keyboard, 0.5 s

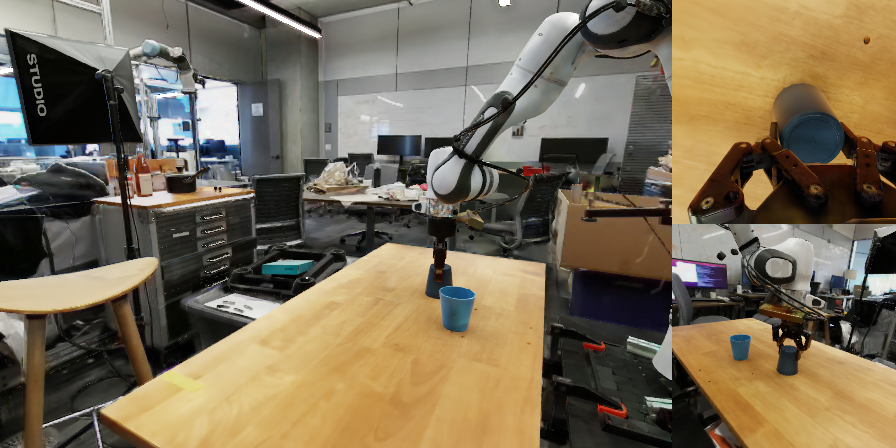R 283 345 966, 0 100 0, -27 0 -96, 64. Camera 400, 0 20 98, 100 0 0

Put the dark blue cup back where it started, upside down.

> a21 r52 w12 x40
